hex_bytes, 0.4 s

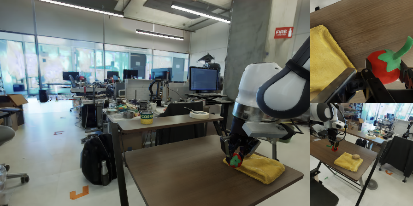R 301 294 508, -6 99 11, -99 -5 -12, 41. Camera 366, 1 17 98, 100 -3 0

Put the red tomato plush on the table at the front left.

8C4C488337C68103D2FC4
